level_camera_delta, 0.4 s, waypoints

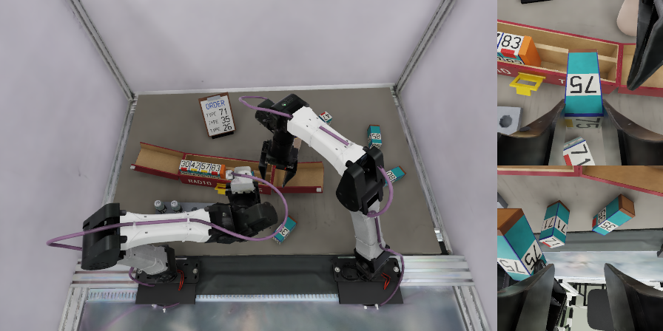R 41 791 390, -13 97 -22, 98 9 -20, 56. L -40 799 362, 4 37 93, 99 -10 -1, 35. Camera 965, -4 87 49, 100 5 0

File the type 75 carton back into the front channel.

R494508506505490503499 L440480540461462467489
